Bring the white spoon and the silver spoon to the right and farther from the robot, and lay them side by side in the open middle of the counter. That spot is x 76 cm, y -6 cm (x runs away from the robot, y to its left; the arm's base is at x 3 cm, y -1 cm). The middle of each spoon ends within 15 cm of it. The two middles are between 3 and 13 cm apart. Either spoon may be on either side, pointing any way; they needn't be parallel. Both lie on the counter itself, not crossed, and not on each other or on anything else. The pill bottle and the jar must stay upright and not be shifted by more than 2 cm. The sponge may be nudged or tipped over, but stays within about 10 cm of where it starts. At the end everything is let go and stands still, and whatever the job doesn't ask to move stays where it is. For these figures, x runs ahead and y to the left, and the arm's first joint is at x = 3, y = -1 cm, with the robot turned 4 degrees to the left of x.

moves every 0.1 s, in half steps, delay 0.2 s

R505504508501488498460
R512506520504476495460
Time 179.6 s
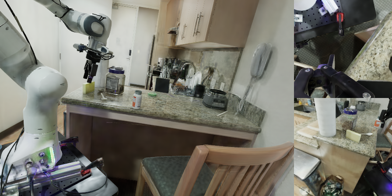C517 R426555468480597488447500585088e385465372

R518510531505462491460
R524512537506454490463
R527512541506448490473
R528510543506446490482
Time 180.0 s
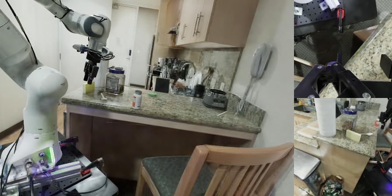C517 R426556470483598488438498579060e386464373

R530508546508446490492
R531508548508446490500
R531508548510446491500
R531510548509444493500
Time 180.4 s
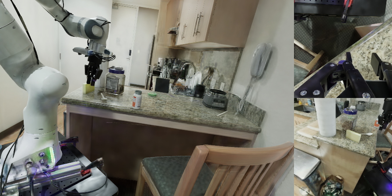C517 R430559475490599489421499561037e389463375

R529510548509444493500
R531510548510446495500
R531512548510446495500
R531514548512446496500
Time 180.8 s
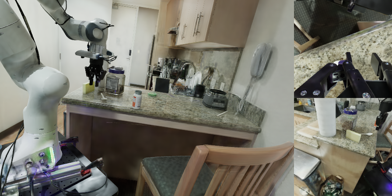C517 R433561481496600493407499538037e392461378

R531518546512446496500
R530520546511446498500
R530526544511446498500
R530530544511446498500
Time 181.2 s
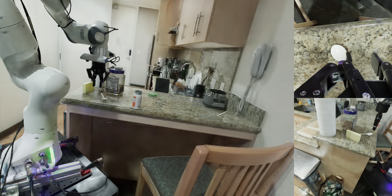C517 R436564488499600499401499513037e396460382

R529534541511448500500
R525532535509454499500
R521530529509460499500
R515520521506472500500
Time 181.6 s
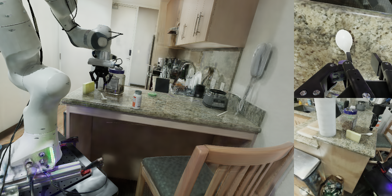C517 R440569494498600505401499485037e401459386

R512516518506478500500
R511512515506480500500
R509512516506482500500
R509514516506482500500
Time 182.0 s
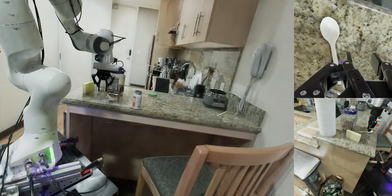C517 R441572496498600506403499474037e403458390

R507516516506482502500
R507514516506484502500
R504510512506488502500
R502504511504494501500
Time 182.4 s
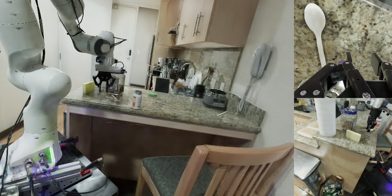C517 R443574498498600507406500466037e405458392

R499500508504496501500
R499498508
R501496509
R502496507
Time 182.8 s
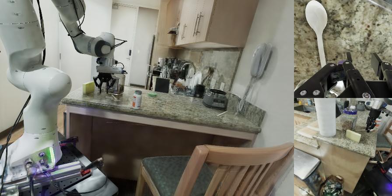C517 R443575498497600508407500464037e405458393

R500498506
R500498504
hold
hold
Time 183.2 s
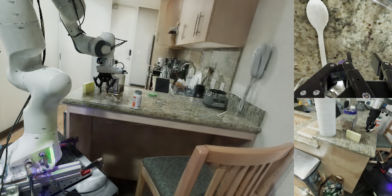C517 R443575499497600509407501463037e406458393

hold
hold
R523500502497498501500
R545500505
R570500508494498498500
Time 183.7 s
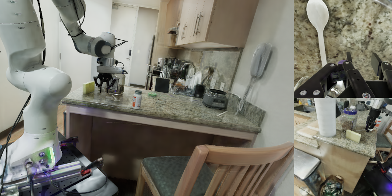C517 R443575499497600509407500463037e406458393

R586502510493496497500
R595512509491496496500
R598520508487494495500
R575534505487496495500
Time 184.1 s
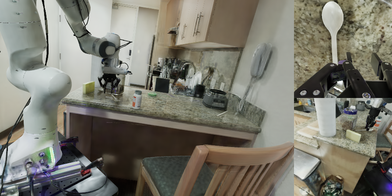C517 R452575500496599510408500462037e409458397

R550542504489496496500
R529540503491496496500
R521532502495498496500
R517520500495498496500
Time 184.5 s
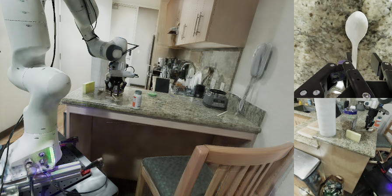C517 R460579501496600507408499461037e412458403

R515512499498498495500
R515508499
R515506499
R514504497497498497463
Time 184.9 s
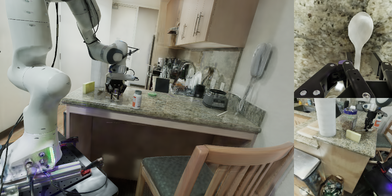C517 R460583501496600506408499460037e414459407

R512504496497498497463
R512502496497498497467
R512500496497500497477
R512500496497500497486
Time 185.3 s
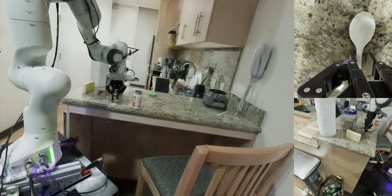C517 R461584502496600506408499460019e414459407

R510500495497500497491
R508500497497500497491
R504500500497500497491
hold
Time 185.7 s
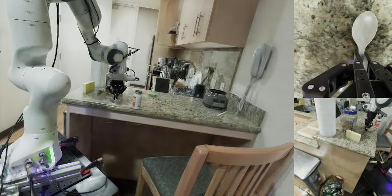C517 R462584501497600505409500460009e414459407

hold
R496502499
R496502499
R493490495
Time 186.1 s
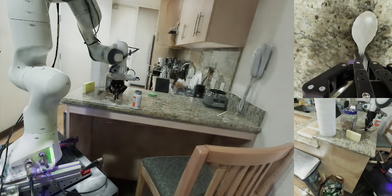C517 R463584501499600505409501459009e414459407

R492476493
R488456487
R487436484
R484418481
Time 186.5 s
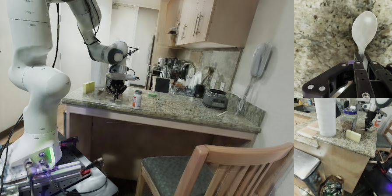C517 R462583501499600504409500460009e414459406

R483408476
R485428479
R488450482
R491472486
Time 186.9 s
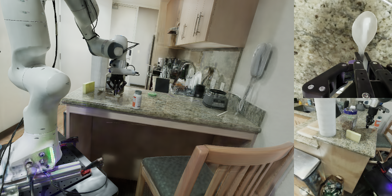C517 R461575500498600503409500460009e412458403

R492486488
R494490489
R494490489
R494490489
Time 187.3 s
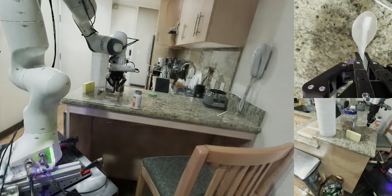C517 R460571500499600504408500460009e410458399

R495492492
R494494493
R496498494
R497502497
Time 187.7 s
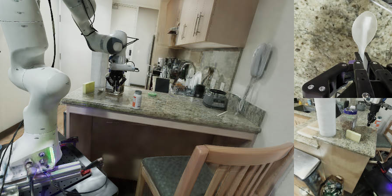C517 R460570499499600504408500460009e410458398

hold
hold
R500502504
R500502504
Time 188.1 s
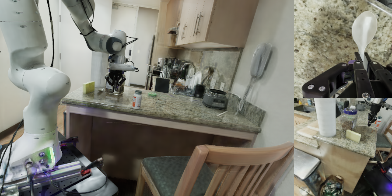C517 R459570498499600504408500460009e409458397

R500500504
R500500504
R500500504
R502500505
R521498495502508501491
R539496487502518501491
R563492486502528501491
R580490488502536501491
R587486503502540501491
R589486519500542500491
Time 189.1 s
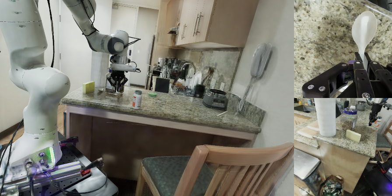C517 R464570496499600504405500468009e409458397

R586490538497542501491
R586494548497542501491
R584498554495540502491
R586498555495538502491
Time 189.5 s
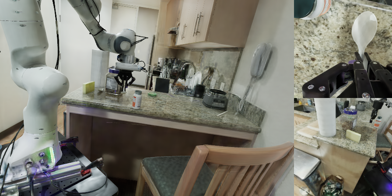C517 R476567497500600507401501488009e412458400

R587500553495536502491
R590498550495534502491
R592500544495532502491
R594500539495532502491
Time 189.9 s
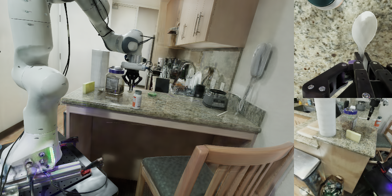C517 R486566504501600507400501507009e418459408

R594502534494530504491
R595502532494530504491
R595504532495530502491
R595504532495528502491
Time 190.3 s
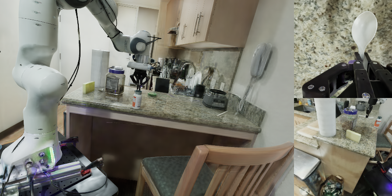C517 R499565508502600507403501522009e424462416

R594508530497528503491
R594508528496528505491
R594512528496526505491
R594516528498526506491
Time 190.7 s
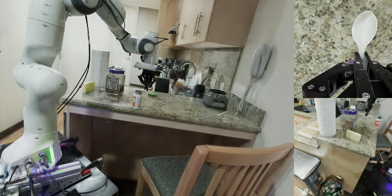C517 R513565511504600506407501537009e431466423

R594522530499526504491
R591526531499526504491
R585538529499524504491
R579544528498520506491
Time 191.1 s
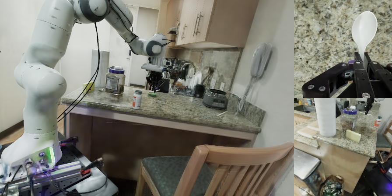C517 R526566513504600505413501549009e438471429

R559538525498514506491
R543544521498510506491
R531544520499508504491
R523544518499508504491
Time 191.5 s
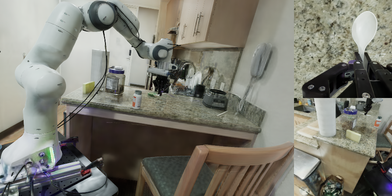C517 R534571515504600504417501555009e444477434

R520536516499506502491
R518532515
R516528515
R514526514
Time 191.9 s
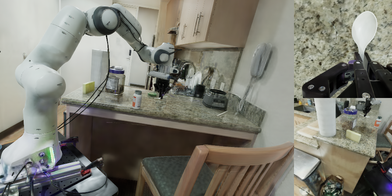C517 R536576516503600503418501557009e446480437

R514526514
R512522513
R512524513
R512526513
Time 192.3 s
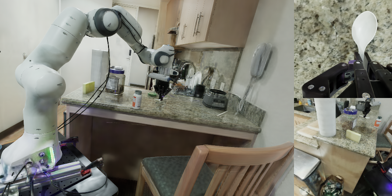C517 R537579516503600502418501558009e447481438

R510522512
R510518512504502501528
R511514511504502501528
R511510511504502501527
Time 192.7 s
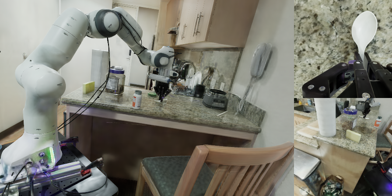C517 R537581516503600502418501558009e448482438

R511508511503500499517
R508508512503500499508
R508508512
R505508508
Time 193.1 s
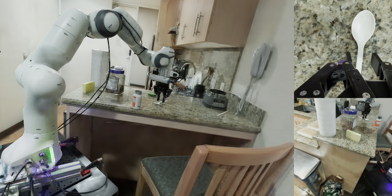C517 R537582516503600503419500558037e448482438

R504504506
R503502503
hold
hold
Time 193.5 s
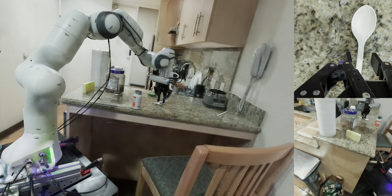C517 R538583517503600504419500559037e449483439

hold
hold
hold
hold
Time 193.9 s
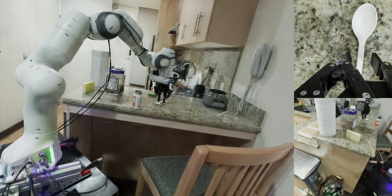C517 R539583518503600504419500559037e449484439

hold
hold
hold
hold
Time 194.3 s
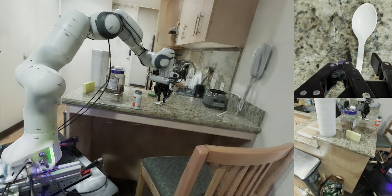C517 R539583518503600504419500558037e449483439

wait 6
R497482497
R498464495
R486442492
R472424489
R451420488498498499500
R434426483
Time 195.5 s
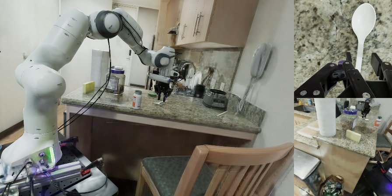C517 R538579518504600504419500558037e448482439

R417438477495498496486
R409450469494500493486
R406456466495502492489
R407460464495502492500
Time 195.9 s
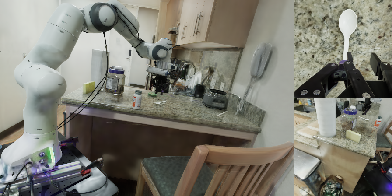C517 R531569519503600506417500556029e442476435

R408462467495502490500
R410464467498502489500
R410466472499502487500
R408468473499502487500
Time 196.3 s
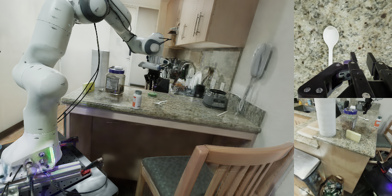C517 R518563517505600504416502554023e434469429

R407470475499502487500
R408470477499502487500
R410470478499502487500
R410472478501502485500
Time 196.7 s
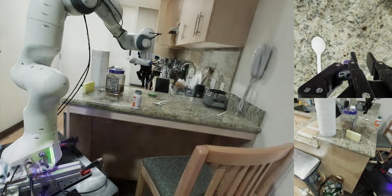C517 R505559515507600504415504553023e427464422

R411472481501500485500
R411474481501500485500
R412474483501502485500
R411476485501502485500
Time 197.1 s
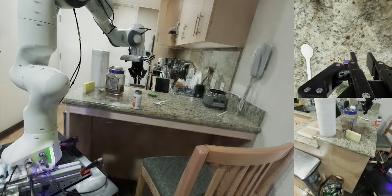C517 R491556514510599504415507552023e420461414

R413476488500502483500
R414476488500502483500
R416478491500502483500
R416478491501500485500
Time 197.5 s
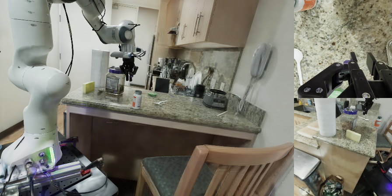C517 R478553514514599504414510550023e415459408

R417480494501500485500
R419480494499502485500
R420482497500502483500
R419482499498502482500
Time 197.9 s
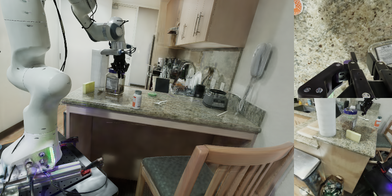C517 R464550516517598505413512549023e410458403

R419484503498502482500
R421486506498504482500
R424488509498504482500
R426490514498504482500
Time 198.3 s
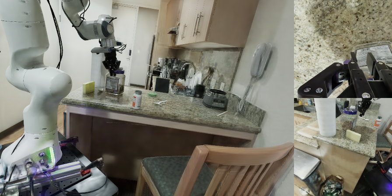C517 R451549518521598506413516547023e407458401

R428494520500502483500
R432494527500502483500
R435500535500502483500
R440506545499502480500
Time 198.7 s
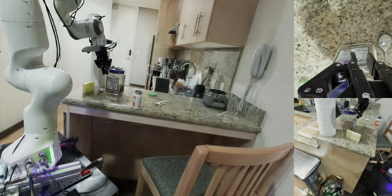C517 R436549522526596507413520546023e405458401

R446516556499502480500
R451524565499500480500
R466536573498500482500
R477546577500500483500
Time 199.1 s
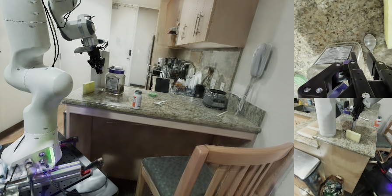C517 R427551526532595507414525544023e405459405

R489554577500500483500
R498560577502498484500
R500544560505498487500
R503542555506498490500
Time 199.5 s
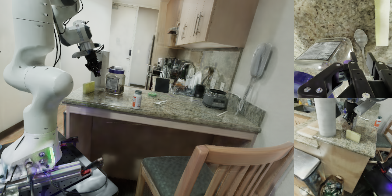C517 R423558534538592507415532542023e407460415

R505536547506498490500
R507534543508498490500
R505526538508498490500
R504524534507498492500
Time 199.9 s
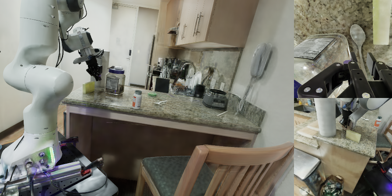C517 R424567539541591507415535540023e409463423

R503518531507500492500
R504514529507500494500
R504514529507500494500
R504512527507500494500
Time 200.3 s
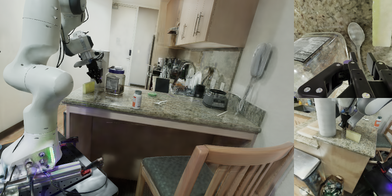C517 R425570541543590508415537539023e410464426

R504514527509500493500
R504512527508500495500
R503508525508500495500
R504502523507500494500
